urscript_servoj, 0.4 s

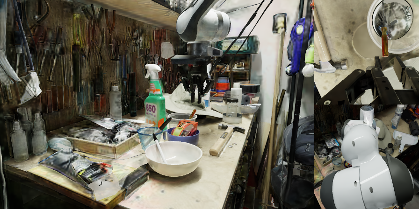R joints 1 25 -37 -102 17 125 59, 563 -337 122, 3 -2 -100, 98 -20 4, 27. Camera 306 488 266, 46 -87 -19, -89 -46 -2
servoj([0.0254, 0.4304, -0.6387, -1.7834, 0.2997, 2.1882, 1.0265])
rq_move(178)

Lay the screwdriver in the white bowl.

servoj([-0.0049, 0.4843, -0.6029, -1.7830, 0.3521, 2.2344, 0.9828])
rq_move(180)
